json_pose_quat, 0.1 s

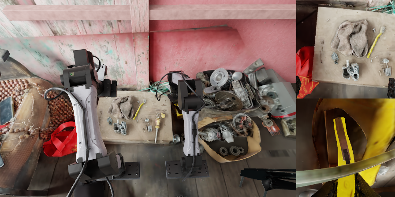R 410 -187 -19, -18 -26 -95, 30 -93 20, 20. L 277 214 328, 44 -1 -90, 0 -100 1, 93. Camera -103 36 872, 53 -2 -85, -3 -100 1
{"right": {"position": [0.410, -0.187, -0.019], "rotation": [0.117, 0.977, 0.142, -0.108], "gripper": 0.020}, "left": {"position": [0.277, 0.214, 0.328], "rotation": [0.007, 0.975, 0.000, 0.224], "gripper": 0.093}}

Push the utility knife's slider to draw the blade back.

{"right": {"position": [0.422, -0.186, -0.017], "rotation": [0.112, 0.980, 0.136, -0.088], "gripper": 0.000}, "left": {"gripper": 0.094}}
